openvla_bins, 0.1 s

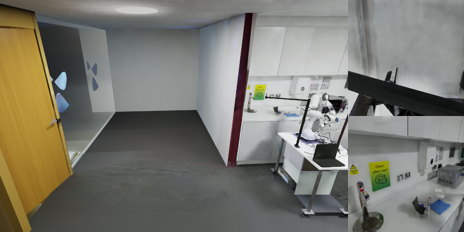R 2385 123 3115, -6 20 98, -6 -98 20, 87. Camera 1141, 0 -93 -36

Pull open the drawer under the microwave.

129 131 116 114 128 127 254
